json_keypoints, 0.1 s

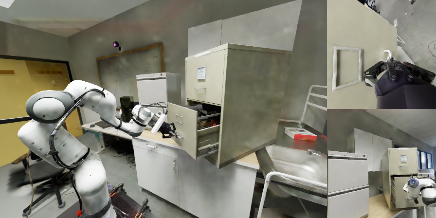R 473 -213 221, 40 -69 -60, -54 35 -76, 12. Camera -176 -551 597, 81 54 -24, 55 -84 -5
{"arm": {"points": [424.4, -129.8, 293.4, 481.3, -218.5, 233.7, 463.8, -207.2, 209.0]}}

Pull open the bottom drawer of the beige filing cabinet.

{"arm": {"points": [351.5, -84.1, 295.3, 404.6, -171.0, 231.0, 393.8, -163.9, 215.7]}}
